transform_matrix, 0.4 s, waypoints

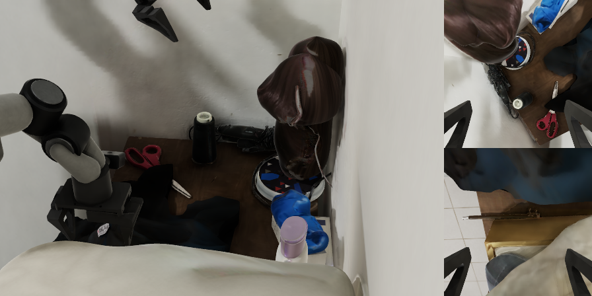R 304 -191 183, 1 -2 -100, 100 -2 1, 89. L 397 150 405, 54 0 -84, -53 -78 -34, 89. Camera 597 -948 934, -10 80 -59, 99 13 0
right matrix: 0.021 1.000 0.009 0.304 1.000 -0.021 -0.016 -0.191 -0.016 0.010 -1.000 0.183; gripper: 0.089
left matrix: 0.653 -0.529 0.542 0.397 -0.629 -0.777 0.000 0.150 0.421 -0.341 -0.840 0.405; gripper: 0.089

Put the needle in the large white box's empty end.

right matrix: -0.051 0.997 0.064 0.340 0.999 0.050 0.015 -0.173 0.012 0.065 -0.998 0.185
left matrix: 0.639 -0.622 0.453 0.401 -0.698 -0.716 0.001 0.149 0.324 -0.317 -0.891 0.375; gripper: 0.082
